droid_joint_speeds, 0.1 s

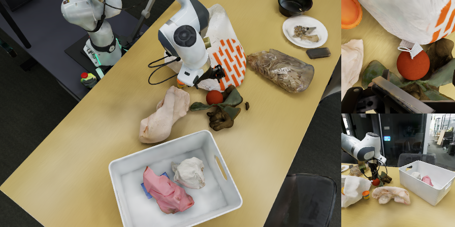R joints -33 4 36 -123 21 136 29, 591 79 133, 16 32 -93, 63 70 35, 88. Camera 859 -461 1012, -30 34 -89, 75 66 0

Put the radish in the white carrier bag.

[-0.02, 0.08, -0.01, 0.01, 0.07, 0.08, 0.01, 0.00]
